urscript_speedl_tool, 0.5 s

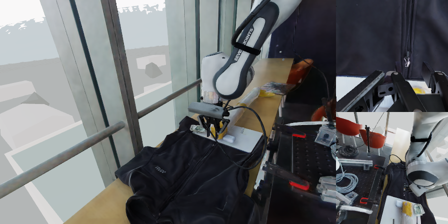R 161 417 621, 1 100 0, -79 1 61, 34. Camera 508, -4 42 91, 100 9 0

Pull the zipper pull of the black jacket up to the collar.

speedl(in_tool([0.002, 0.001, 0.072, 0.00, 0.00, 0.00]), a=5)
rq_move(157)
